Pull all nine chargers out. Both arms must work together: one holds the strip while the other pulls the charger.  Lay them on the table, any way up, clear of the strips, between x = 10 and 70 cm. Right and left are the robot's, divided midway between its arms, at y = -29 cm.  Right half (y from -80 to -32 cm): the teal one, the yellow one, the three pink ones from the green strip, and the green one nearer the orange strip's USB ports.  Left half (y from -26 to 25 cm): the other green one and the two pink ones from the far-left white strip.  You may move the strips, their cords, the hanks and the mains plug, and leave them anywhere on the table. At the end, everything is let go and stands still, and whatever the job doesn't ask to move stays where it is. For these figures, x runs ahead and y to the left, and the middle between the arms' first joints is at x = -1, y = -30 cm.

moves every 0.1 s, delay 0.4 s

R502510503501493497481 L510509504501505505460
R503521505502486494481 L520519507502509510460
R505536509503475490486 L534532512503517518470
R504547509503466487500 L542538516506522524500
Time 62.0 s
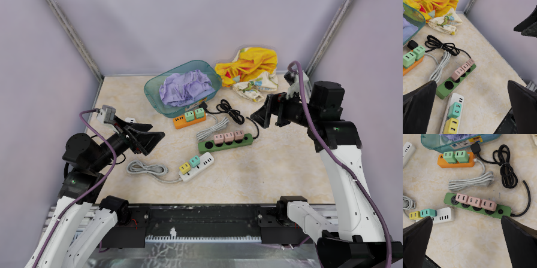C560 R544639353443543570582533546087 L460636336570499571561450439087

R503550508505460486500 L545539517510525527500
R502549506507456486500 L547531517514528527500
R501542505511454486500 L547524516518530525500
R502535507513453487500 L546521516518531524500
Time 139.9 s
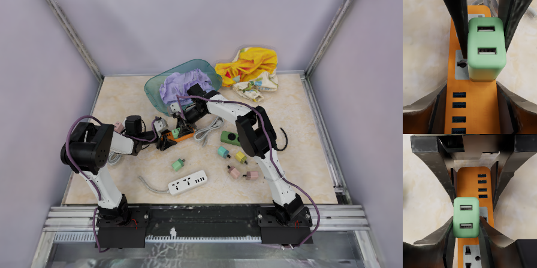C560 R465700366419547465461502592026 L462710368586534537540499408049

R494458499498499507490 L499507499
R493442499497499509490 L499507499
R500429501497499511490 L498507499
R506416505497499513490 L498507501
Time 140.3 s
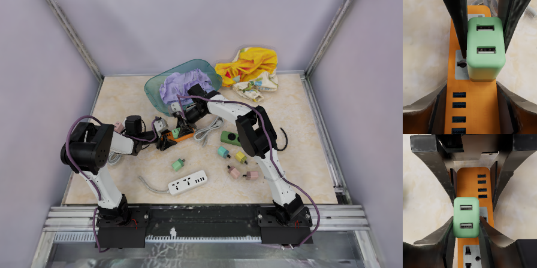C560 R465700366419546465461502592026 L462710368586534537540499408049

R505418506499498515490 L497507502499497502490
R505433502500498512490 L498507502499497502490
R507455495501498503490 L498503503500498501490
R507468494502498497490 L498499503502499501490
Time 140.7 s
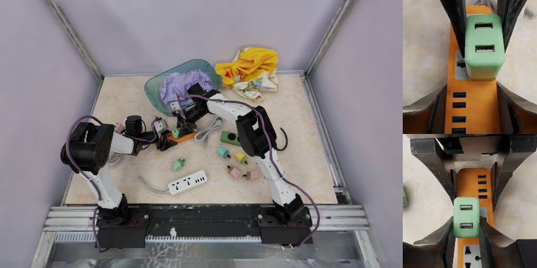C560 R465697366419546463462506592026 L463710367587534536538498408049

R504471494503498497490 L498500503
R503479494503499498490 L498500503
R504491492 L498500503
R504494493 L498500503
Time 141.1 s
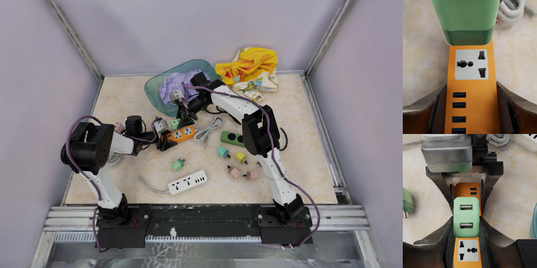C560 R467684369416539464462503592026 L463710367587534536538499408049

R504492494 L499500503
R503490494 L499500503
R503490495 L499500503
R502489496 L498500503
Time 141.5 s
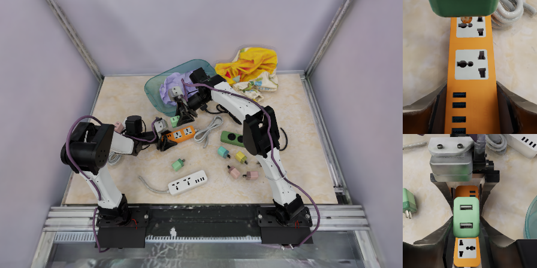C560 R467680369416541464461501592026 L463710367587534535538499408049

R501489498 L498500503
R500489499 L498500503
R500491500 L499500503
R499496501 L499500503
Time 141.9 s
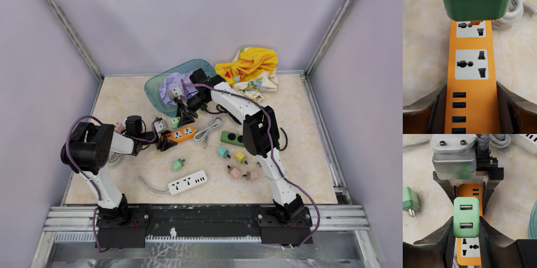C560 R467681368417542463461504592026 L463710367587534535538499407049

L499500503
R499504501 L498500503
R499503501 L498500504
R499503501 L498500504
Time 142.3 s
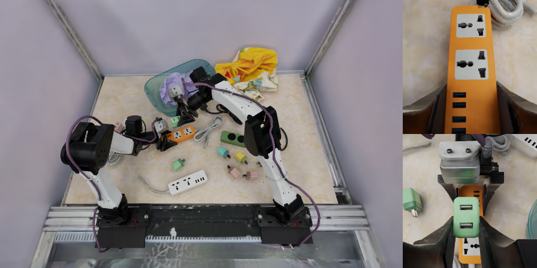C560 R468678367417542464461502592026 L463710367587534535538499407049

R499503501 L499500503
R499503501 L499500503
R499503501 L499500503
R499503501 L498500504
R499503501 L498500503
R499503501 L498500503
R517506504501501495490 L499499502500499500515
R535509506502501491490 L500497500500500500515
R562514510504503485490 L500493500500500500514
R583515514506504480490 L499489502
R598515516507505477490 L493476502
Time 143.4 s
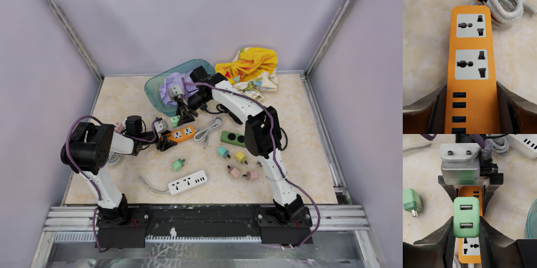C560 R468677367417542464461501592026 L463710367587534535538499407049

R603511511508504475490 L488464501
R602509506509502474490 L468457496499493506513
R601510503509501473490 L449453494498488511513
R600511503508501473490 L434457492496483518509
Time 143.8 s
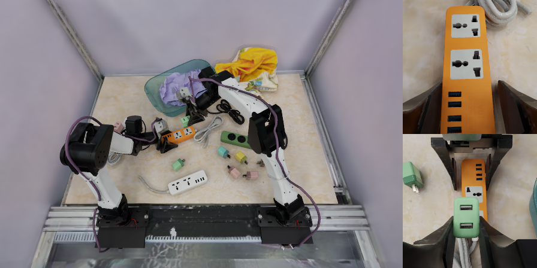C560 R481683371422553468463502593026 L463710365588535533537497407063

R601513503507501473490 L427464490494481522500
R602514504507502473490 L424473486490480525500
R603514504506502472490 L421479482487479526500
R591518502506502473490 L419480481487479527500
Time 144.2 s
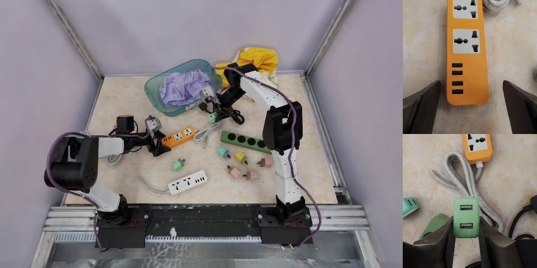C560 R510687377434572478470501595026 L453704359582545536546487412075

R578523502507501473490 L418477482488479529500
R556531499506501475490 L418481485490480528500
R538534500507501476490 L419485488491481527500
R525527503507501483490 L433493497495486522500
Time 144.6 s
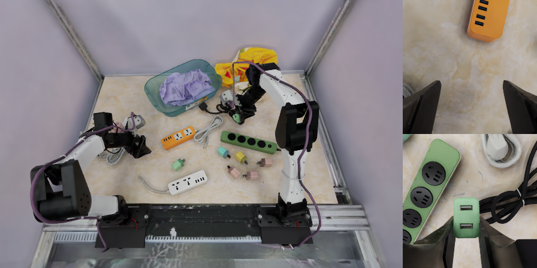C560 R534691380450585485474501597026 L434698353564566541564485425076

R517518504506501488490 L446499505499491517500
R512508504505501493490 L465498515504496512500
R509505502503502496490 L475494522509499510500
R508505497501502497490 L481488527512500508500
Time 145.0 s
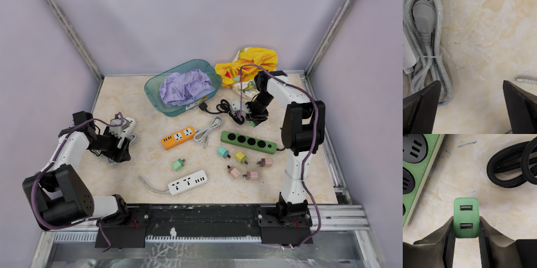C560 R553703380472595490476504597026 L410697341535588533584487447076

R507504494500502497490 L483486529514501507500
R507500493499502497521 L485486529514501507500
R508498492498502497521 L485486529514501506500
R508482492498502497520 L486487528513500506500
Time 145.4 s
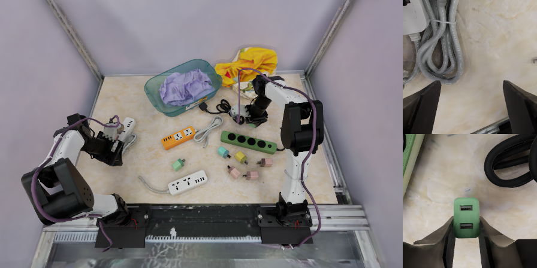C560 R555707383477597495475499597026 L402700337526593525587488453076

R507467492498502497500 L488488525512500505500
R490455487498505500505 L491491519510500504500
R472448483499509504505 L494495512507500503500
R446457471499513509500 L497496507504500501500
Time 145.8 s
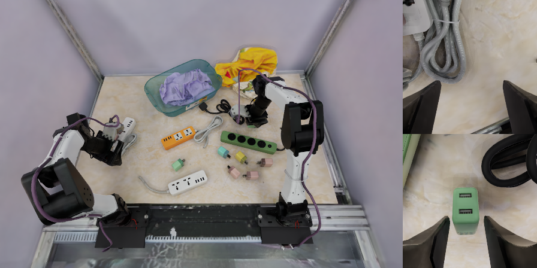C560 R555707383477597496475498597045 L401699338525593527587491452076

R427467465498517513500 L499498504
R419478463497520516500
R417486464496523518500
R418489469497525519500
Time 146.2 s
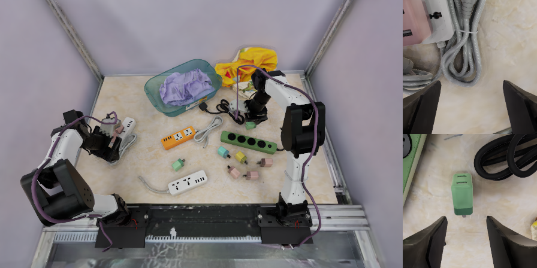C560 R551698383476597498478496597050 L399697343521591534587498452076

R418488473498526519500
R416484476499527520500 L502501499
R415482478500527521500 L502501499
R415482480500527522500 L502501499
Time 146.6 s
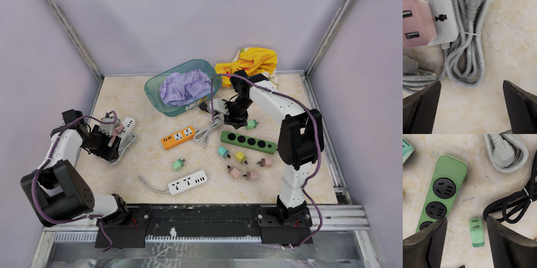C560 R525690372463593501489495599051 L398696344520591536588499452076

R416482482500527522500 L502501499
R417482485501528521500 L502501499
R418481488502528520500 L502501499
R429485492502526518500 L502501499
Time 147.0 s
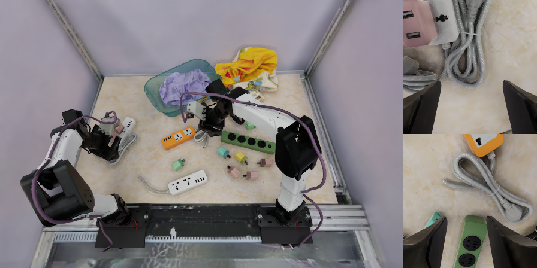C560 R498688362449586508507495600051 L398696344520591536588500452076

R440489497501524515500 L501501499
R463496508501519510500 L501501499
R480498516501515507500 L501502499
R492497518502512505500
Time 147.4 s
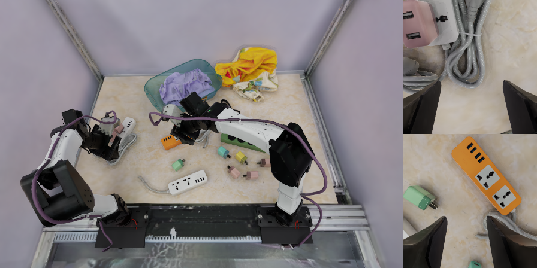C560 R472682352436575518525498597051 L398696344521591536587499452076

R496496517502509504500
R497497515502507503500
R498498514502506502500
R498499512502505502500
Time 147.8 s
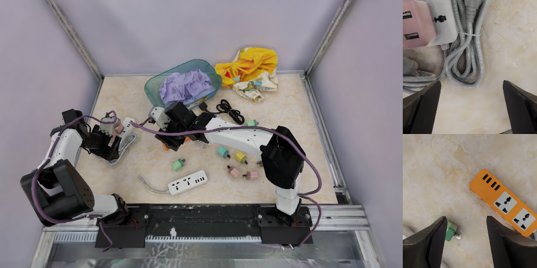C560 R461682349433570525536501593051 L398696344521591536587499451076

R499500509501503501500
R500501505
R501500503
R500500501
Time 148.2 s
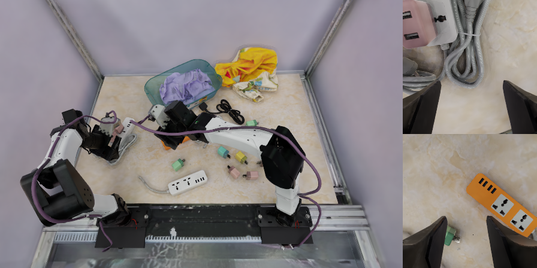C560 R460681351432568528540501592051 L398696344521591536587499451076

hold
hold
R501501498
R501501498
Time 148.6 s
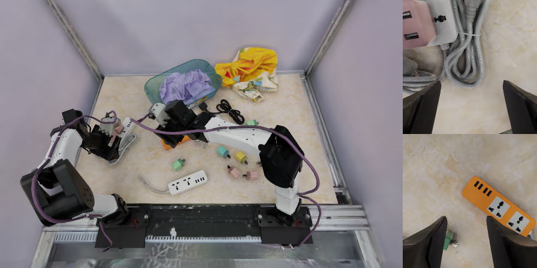C560 R459681353433567531542501591051 L398696344521591536587499451076

R501501498
R501501498
R501501499
R501502499
R501501499 L495508502502503499500
R501501499 L490515504504505498500
L490529504504505499500
R501501499 L493538503503504500500
L498533504504504501500
L497524506504503502500
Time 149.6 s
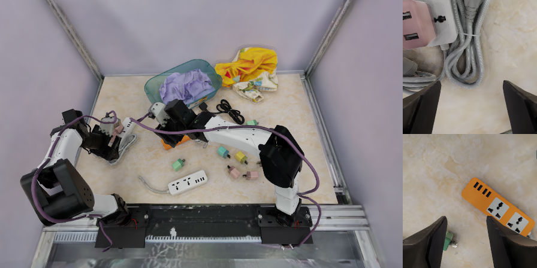C560 R459680353432567531542501591051 L398696344522591536587498451076

L495513509506503502494
L496510508505503502494
L497509505503502501460
L499507503502502500460
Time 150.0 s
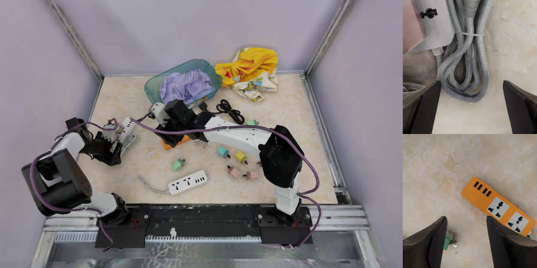C560 R459681353433567531542501591051 L397707342525591534586495450076

L500505502502502500460
L500505501501502500460
L500505501501502500460
L500505501501502500460
